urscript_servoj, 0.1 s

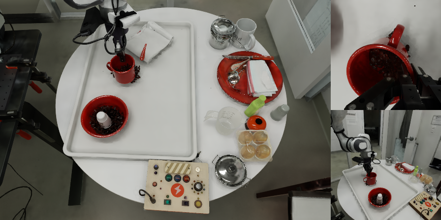R joints 38 41 -19 -123 7 156 16, 514 128 87, -3 -19 -98, 0 98 -19, 7. Camera 643 -440 741, 2 45 -89, 100 -7 -1
servoj([0.6557, 0.7164, -0.3281, -2.1410, 0.1181, 2.7242, 0.2878])
rq_move(234)

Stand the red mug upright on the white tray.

servoj([0.6893, 0.6507, -0.3336, -2.2720, 0.1192, 2.8130, 0.3046])
rq_move(255)
